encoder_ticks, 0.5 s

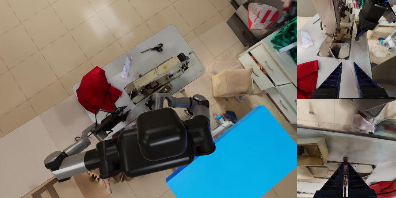R joints -34 -31 58 -124 -26 96 136, 253 -41 40, 15 8 -99, -50 87 0, 11. L joints 8 81 -46 -129 33 -3 89, 217 139 95, 42 -73 -53, -86 -50 0, 35. Camera 145 2 1131, 10 -3 -99, -22 -98 1
1662,1700,2703,635,1751,3141,3600,11,2140,2969,1527,581,2421,2013,3065,35

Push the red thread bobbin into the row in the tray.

1658,1592,2640,496,1703,3226,3597,7,2140,2969,1527,581,2421,2013,3065,35
